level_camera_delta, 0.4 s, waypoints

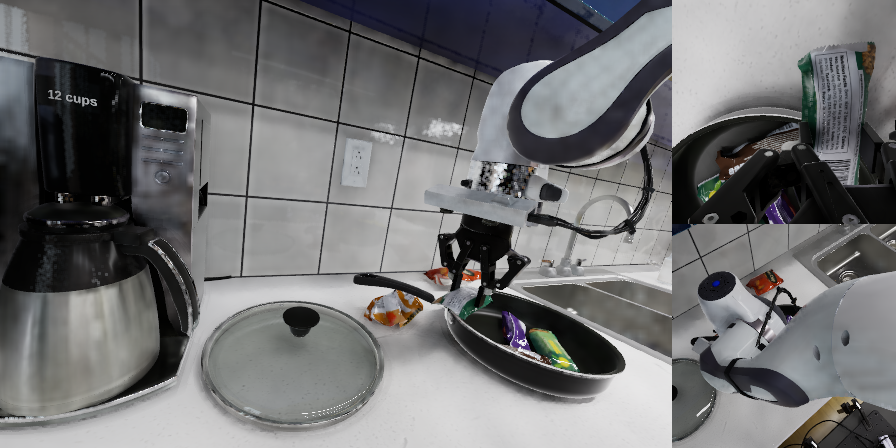R 249 177 423, 1 100 3, -64 -2 76, 38. Camera 297, 3 20 98, 99 -14 0

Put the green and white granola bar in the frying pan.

R585500574496473501462
